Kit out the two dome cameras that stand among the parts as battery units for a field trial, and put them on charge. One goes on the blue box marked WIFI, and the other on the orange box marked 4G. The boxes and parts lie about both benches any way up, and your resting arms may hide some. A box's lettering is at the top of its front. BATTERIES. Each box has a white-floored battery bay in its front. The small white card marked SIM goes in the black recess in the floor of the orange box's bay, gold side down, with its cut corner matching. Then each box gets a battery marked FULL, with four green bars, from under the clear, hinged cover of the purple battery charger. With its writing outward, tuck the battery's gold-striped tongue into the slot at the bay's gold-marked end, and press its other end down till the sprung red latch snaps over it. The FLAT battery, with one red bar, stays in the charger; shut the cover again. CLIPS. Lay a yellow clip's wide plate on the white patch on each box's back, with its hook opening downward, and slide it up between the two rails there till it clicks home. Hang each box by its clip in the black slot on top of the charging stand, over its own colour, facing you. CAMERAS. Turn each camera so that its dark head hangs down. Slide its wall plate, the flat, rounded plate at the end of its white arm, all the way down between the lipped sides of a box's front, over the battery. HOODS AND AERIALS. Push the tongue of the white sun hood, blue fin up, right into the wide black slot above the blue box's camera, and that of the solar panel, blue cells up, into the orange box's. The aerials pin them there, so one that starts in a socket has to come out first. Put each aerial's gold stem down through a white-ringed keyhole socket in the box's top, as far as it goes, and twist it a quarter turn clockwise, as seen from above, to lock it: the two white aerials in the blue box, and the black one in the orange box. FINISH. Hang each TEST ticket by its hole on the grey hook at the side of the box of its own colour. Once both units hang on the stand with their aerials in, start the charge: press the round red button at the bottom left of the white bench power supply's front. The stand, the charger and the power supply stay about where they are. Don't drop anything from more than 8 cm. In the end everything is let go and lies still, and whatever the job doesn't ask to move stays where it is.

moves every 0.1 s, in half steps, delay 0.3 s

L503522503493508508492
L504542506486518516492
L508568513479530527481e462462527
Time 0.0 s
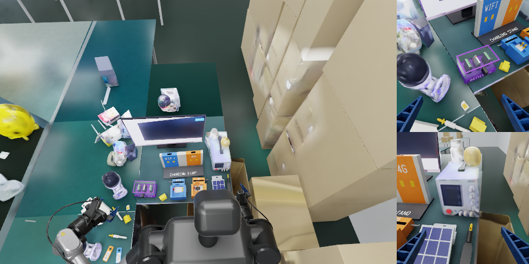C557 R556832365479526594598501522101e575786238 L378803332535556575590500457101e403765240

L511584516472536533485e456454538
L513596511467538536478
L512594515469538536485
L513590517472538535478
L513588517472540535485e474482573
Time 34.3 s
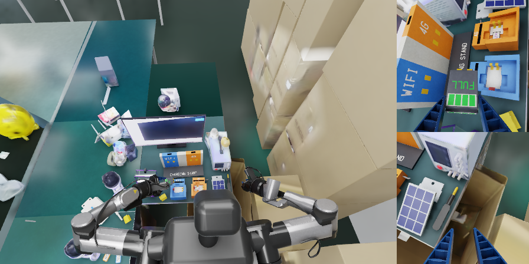C557 R574824369474582551589500546026e630727296 L453818367559567545520542412041e388733288

L532594504475506513490
L513614506495502503490
L496600494e522572503
L499564496e515552499
L503522505
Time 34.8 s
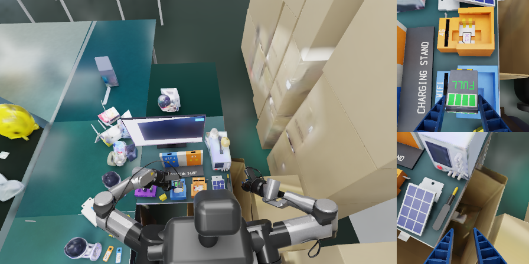C557 R574824369474582551589500546026e630727296 L465834369554583512508509401041e398743311

L499506502
L498498506
L499498504
hold
hold
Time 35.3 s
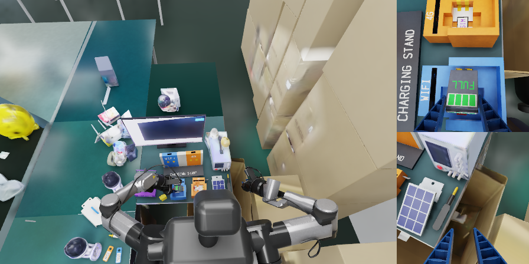C557 R574824369474582551589500546026e630727296 L465846368554583511509507401041e401753311

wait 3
L497502501
L496504501
L494506500
L496506499499500502490
L496506499
L496508499
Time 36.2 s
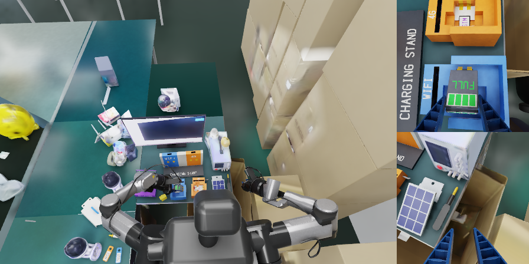C557 R574824369474582551589500546026e630727296 L464846368554583511509508401041e401753311

L498510499
L498512499
L501512498
L499512497
L499512497
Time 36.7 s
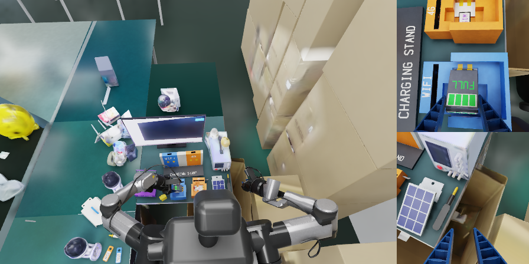C557 R574824369474582551589500546026e630727296 L463848369554584511509508401041e402754311

L499512497
L501512498
L501512498
L501510498
L499510497
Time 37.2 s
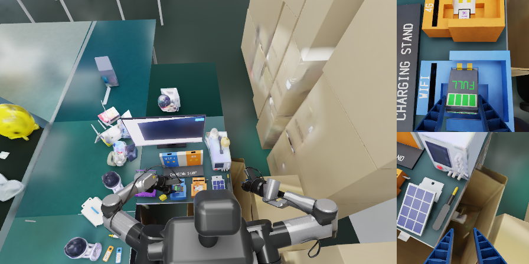C557 R574824369474582551589500546026e630727296 L463850368554584511509508401041e403755311

L499510497
L499510497
L501510498
L499510497
L500500500
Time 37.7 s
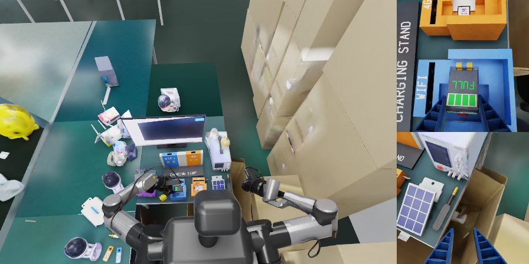C557 R574824369474582551589500546026e630727296 L463852368554584511509508401041e403756311

L500500500
hold
hold
hold
L499504497501500498490
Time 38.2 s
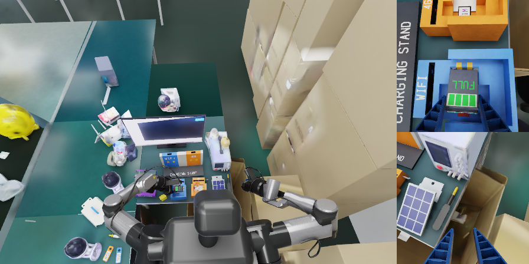C557 R574824369474582551589500546026e630727296 L464852369554583511509508401041e404757311

L500504494
L501504496499498491490
L501506496500500487490
L501508498498498487490
L501506498498500487490
L501504498501500492490
hold
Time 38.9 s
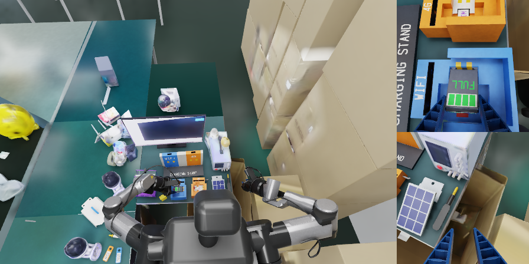C557 R574824369474582551589500546026e630727296 L464853368559580512509508401041e404759310

hold
hold
hold
L500502500500500500514
L500502500500500500507
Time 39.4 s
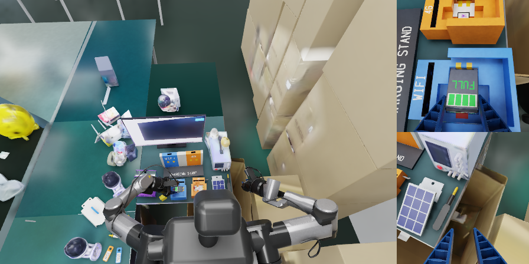C557 R574824369474582551589500546026e630727296 L464853368563577512510507401041e404762309

hold
hold
hold
hold
hold
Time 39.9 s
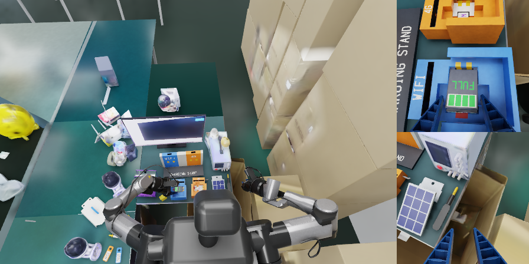C557 R574824369474582551589500546026e630727296 L464854368563577512510507401048e404762309

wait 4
L500492500
L500484500499500504500
L497486501496500518500
L495492503494504530500
L499492502496506532500
L497492503495506534500
L497494501495506534500
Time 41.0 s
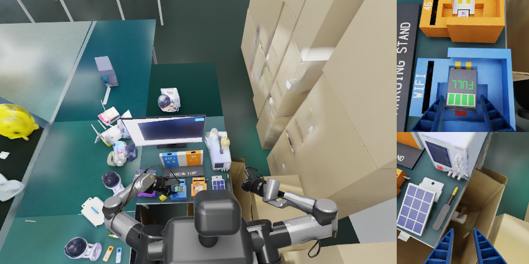C557 R574824369474582551589500546026e630727296 L464852368556582510510505401048e404758311

L501494504495506534500
L501494503495506534500
L501494504495506534500
L501494503498504520473
L501496503501502504473e506506502
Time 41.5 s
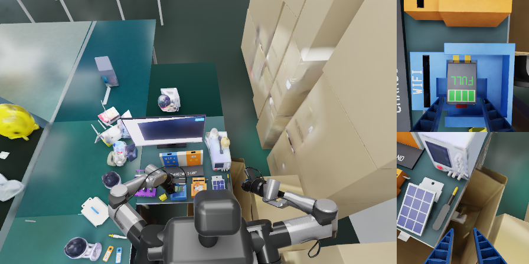C557 R574824369474582551589500546026e630727296 L462851368528596503506501400048e410750321

L496500501500500500485e497508495
hold
hold
hold
hold
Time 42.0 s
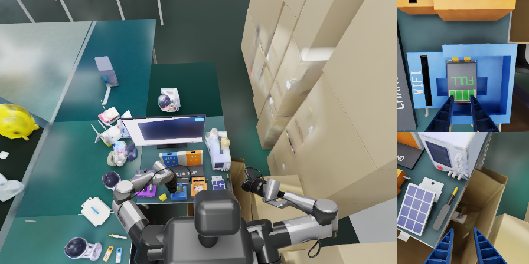C557 R574824369474582551589500546026e630727296 L463851368517598501504500400021e414749326

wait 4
L500506500
L500510500
L500512500
L500508500
L501510498
L501512498
L499510497
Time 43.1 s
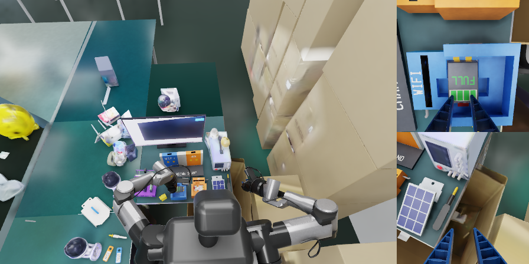C557 R574824369474582551589500546026e630727296 L463852368518598501505500400021e415750326

L499508497
L501510498
L501512498
L501510498
L501510498
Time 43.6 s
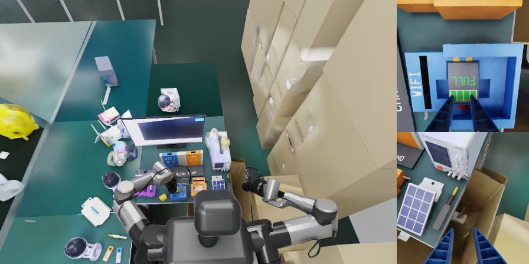C557 R574824369474582551589500546026e630727296 L463853368518598501505500400021e415751326

L501510498
L501510498
L499508497
L499510497
L499512497
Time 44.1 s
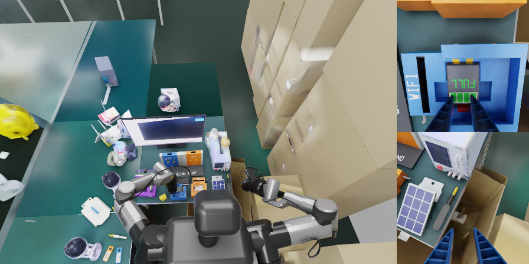C557 R574824369474582551589500546026e630727296 L463855368518598501505500400021e416751326

L500500500
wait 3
L500476500
L500452500
L480426504502502513506
L461416502504504527506
L437432505507506542516
L421452503508508553513
L416476500507510557519
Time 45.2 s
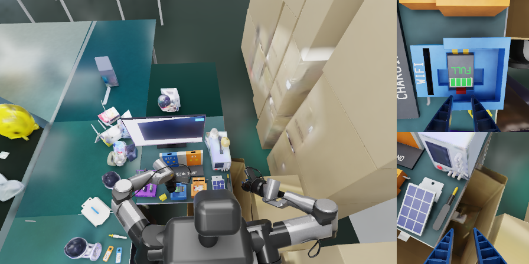C557 R574824369474582551589500546026e630727296 L460844368511599500504500400025e414746327

L420492499507510557513
L417516496505508556508
L418532498505508556500
L437532498503506543500
L461528496501504528500e543516516
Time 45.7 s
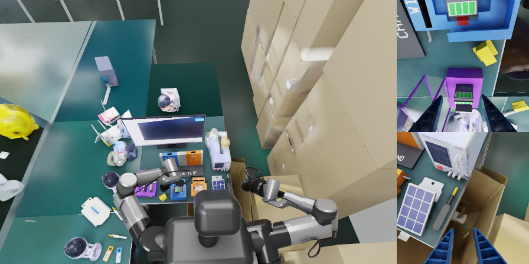C557 R574824369474582551589500546026e630727296 L439836368464593507497506400050e420739332

L482514498502502513500e526500511
L495502503
hold
hold
hold
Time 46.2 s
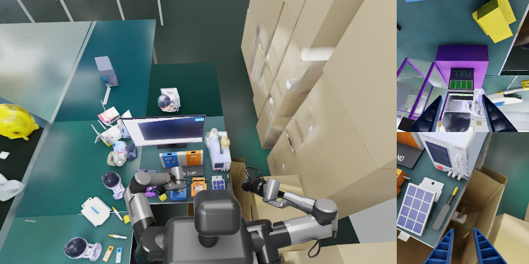C557 R574824369474582551589500546026e630727296 L428842368440580511491507401051e430744336

L489514503
L479528506
L477528501
L481524500
L485518501
L487516500
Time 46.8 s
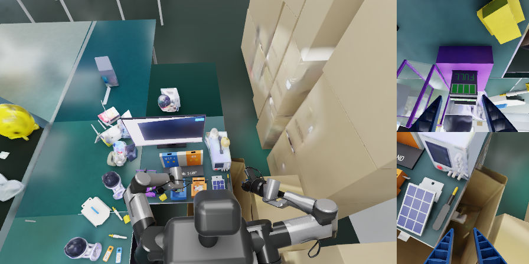C557 R574824369474582551589500546026e630727296 L425845369440580511491508401051e430746335

L492514499
L494512500
L496508501
L496506501
L496504499500500500471
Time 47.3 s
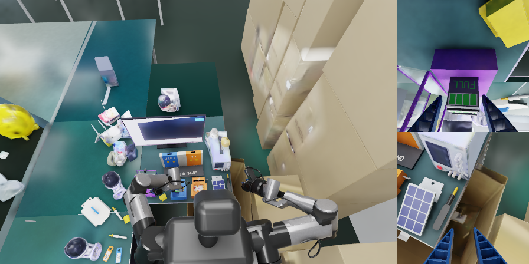C557 R574824369474582551589500546026e630727296 L422849369440580511491507401051e429748335

L499502497500498500471
L500500500500500500482
L500500500500500500482
L500500500500500500482
L500500500
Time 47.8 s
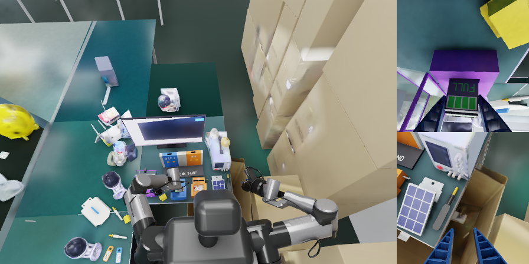C557 R574824369474582551589500546026e630727296 L422850369440579511491507401041e429748334

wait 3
L500488500
L500474500
L504438501
L510414501499498496490
L557414506501498473490
L599422507502498454490
L625436510502500444490
L630446509502498442490
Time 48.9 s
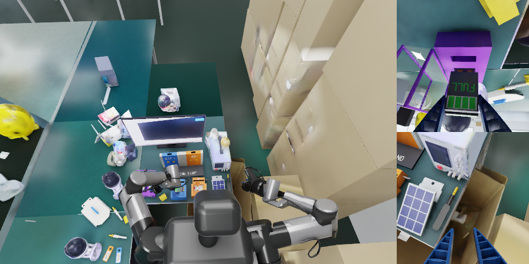C557 R574824369474582551589500546026e630727296 L424837368444582510492506401041e425740334

L633466506501496439490
L635480506501498439490
L632504501499498439490
L632520501499498439490
L624542501498496442490
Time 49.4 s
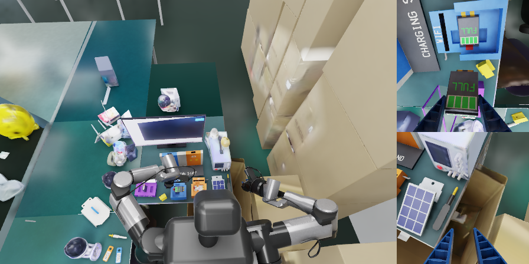C557 R574824369474582551589500546026e630727296 L457825370491599510498510400041e416730330

L622554500500496443490
L611570496498496449490
L601582495496496454490e523616480
L558572496496498473490e523590482
L518556496497496491490
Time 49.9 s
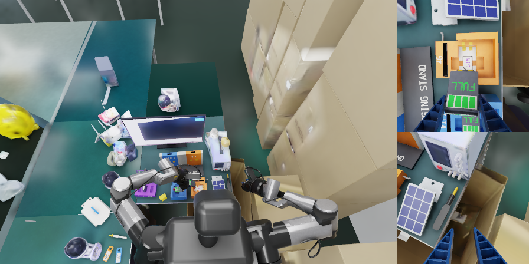C557 R574824369474582551589500546026e630727296 L490833371543590511504510401041e414743327

L501524504
L502506501
hold
hold
L499502502
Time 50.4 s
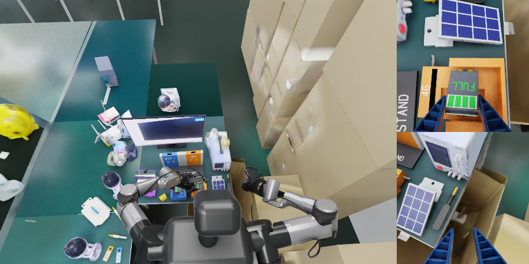C557 R574824369474582551589500546026e630727296 L500846370556582510507507401041e418758324

L497504501502498501490
L496504501
L494506500
L493506502501498503490
L493506502
L498506499
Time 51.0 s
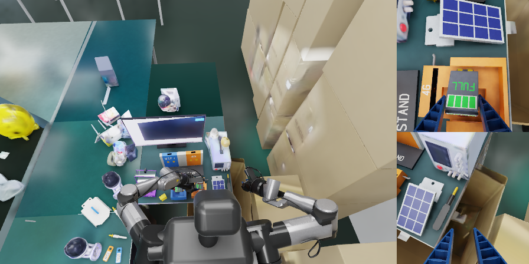C557 R574824369474582551589500546026e630727296 L499847371556582511508508401041e418758324

L497508501
L501508498
L501508498
L501508498
L501510498
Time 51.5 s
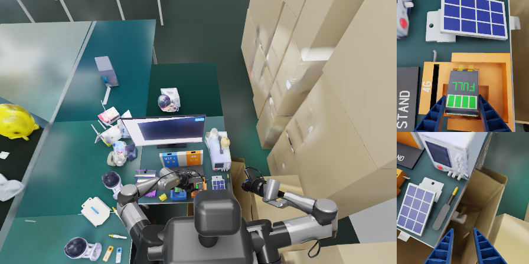C557 R574824369474582551589500546026e630727296 L498849371555583512509509401041e418759324

L501510498
L501506498
L501506498
L501508498
L501508498
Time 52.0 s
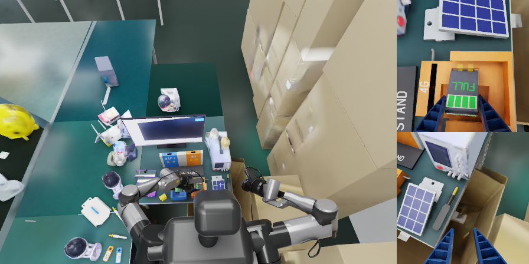C557 R574824369474582551589500546026e630727296 L499850371555583512509509401041e419760324

L501506498
L501506498
L501508498
L501510498
L501508498
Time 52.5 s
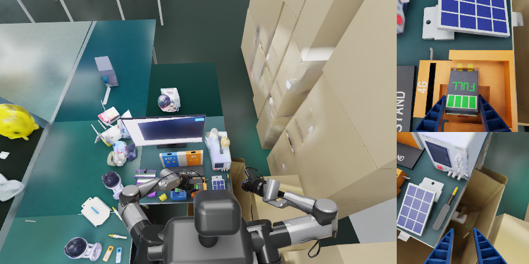C557 R574824369474582551589500546026e630727296 L499852371555583513509509401041e419761324

L500500500
L500500500
hold
hold
L501502498501500498490
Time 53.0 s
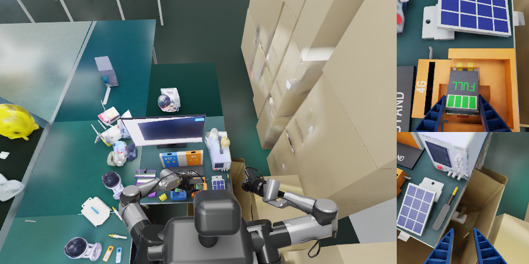C557 R574824369474582551589500546026e630727296 L499853371555583513509509401041e420762324

L504502495501500496490
L502504494501498492490
L501506496500500487490
L498506499500498487490
L499506502500498487490
L500504500499500491490
hold
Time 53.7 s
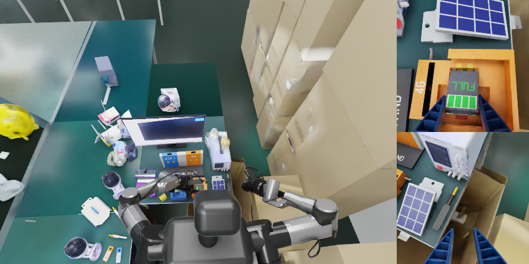C557 R574824369474582551589500546026e630727296 L500853371560579513509509401041e419764322

hold
hold
L500502500500500500514
L500502500500500500507
hold
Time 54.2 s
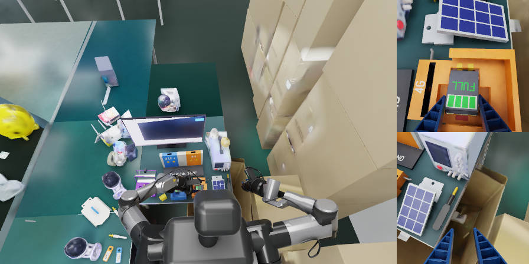C557 R574824369474582551589500546026e630727296 L499854371564576513510508401041e418767320

hold
hold
hold
hold
hold
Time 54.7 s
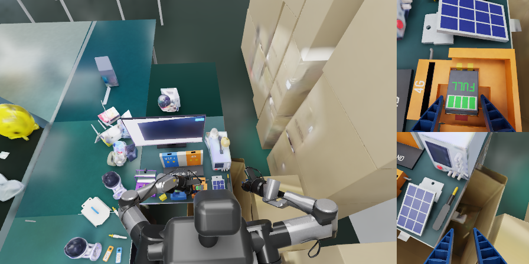C557 R574824369474582551589500546026e630727296 L499854371564576513510508401048e419766320

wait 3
L500490500499500502500
L500482500501500504500
L496486501498502518500
L494494500494504530500
L497492503495508534500
L499492502495506534500
L499492504495506534500
L499494504495506534500
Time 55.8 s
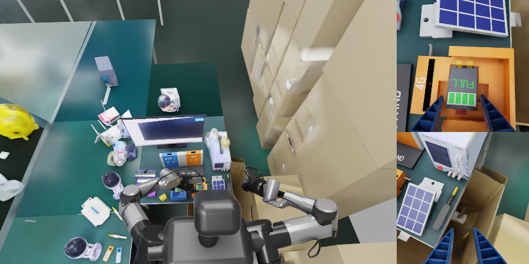C557 R574824369474582551589500546026e630727296 L498852370552585509509505401048e421760325

L496494505494506536500
L497494503494506536500
L501494504498504520472e540498513
L501496504501502504472e510504501
L497500503500498500484
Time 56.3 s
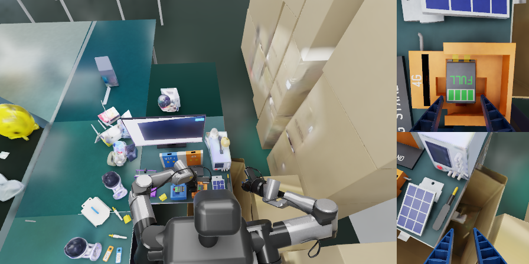C557 R574824369474582551589500546026e630727296 L498851370523597501504501400048e434753335

hold
hold
hold
hold
hold
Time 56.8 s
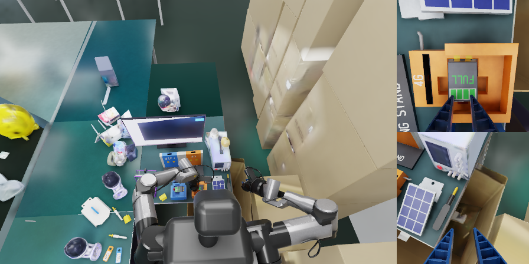C557 R574824369474582551589500546026e630727296 L498850371518598501503500400020e439753336

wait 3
L500506500
L500510500
L499512497
L498508499
L500508500
L502510501
L500510500
L500508500
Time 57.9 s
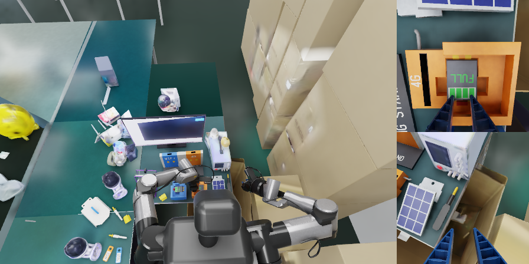C557 R574824369474582551589500546026e630727296 L497852371518598501503500400020e440754336

L500510500
L500508500
L498508499
L500508500
L500510500
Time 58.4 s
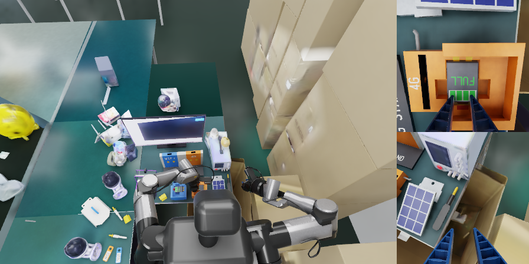C557 R574824369474582551589500546026e630727296 L498854371518598501503500400020e440755336

L500510500
L498508499
L498510499
L498512499
L500500500
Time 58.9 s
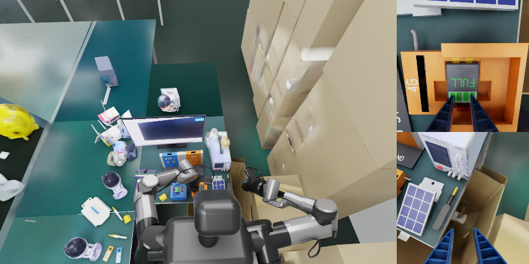C557 R574824369474582551589500546026e630727296 L498855371518598501503500400020e441756336

hold
hold
hold
hold
L500472500
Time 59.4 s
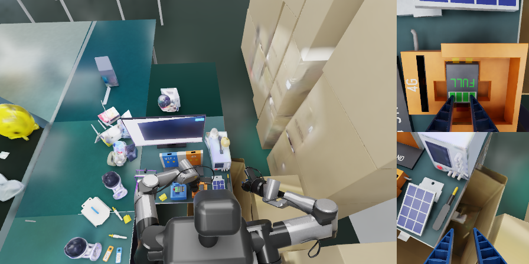C557 R574824369474582551589500546026e630727296 L498855371518598501503500400020e440755336

L500444500
L479410512501490498500
L458392518501478498500
L432390526502468501500
L424396526502462501500
L413406528502458501507e425456471
L411410528503456499507e430462464
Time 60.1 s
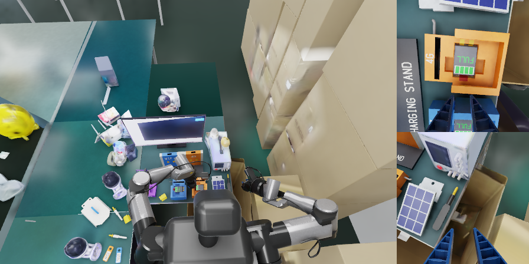C557 R574824369474582551589500546026e630727296 L491837372518598502514499401020e431745336

L403422527503450499507
L396430529501448498500
L389446531501446498506
L381456535502442501500
L376480533500440500505
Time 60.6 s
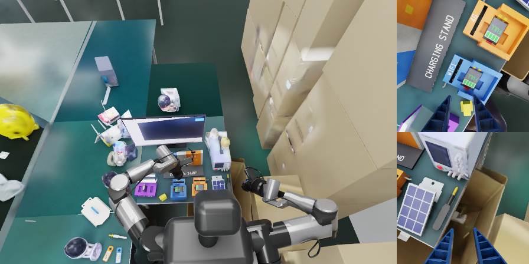C557 R574824369474582551589500546026e630727296 L468815378515598509553500415028e414733328

L377498533500440500500
L379522530500440500500
L381538528500442500500
L384558525500446500500
L391568525500448500500
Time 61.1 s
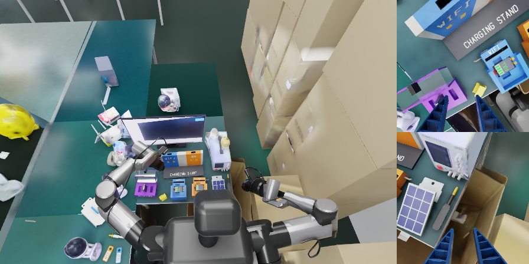C557 R574824369474582551589500546026e630727296 L437809386508598516589500454035e404729320

L425558515500464500500
L455538508500478500500
L484516505500490500500
L495506503
hold
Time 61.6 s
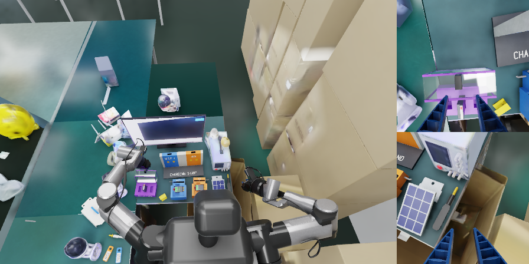C557 R574824369474582551589500546026e630727296 L413822392501598518600500494035e404734319

hold
L500520506
L501540511
L502544507
L501534504
